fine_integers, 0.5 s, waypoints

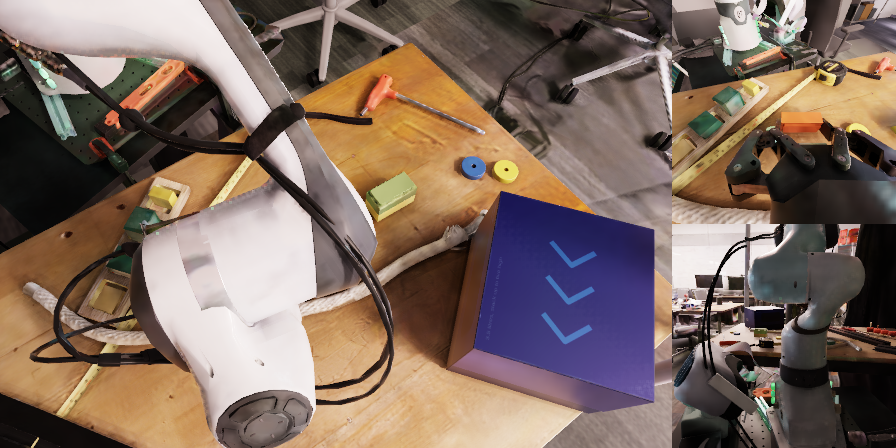R 500 -61 21, -67 42 -61, 53 85 0, 64. Camera 779 -190 588, -30 35 -89, 75 66 0
50029,-6063,2119,-6151,-21631,-3052,6366

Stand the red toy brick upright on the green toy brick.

53692,-798,7210,-6223,-26404,-2106,2317
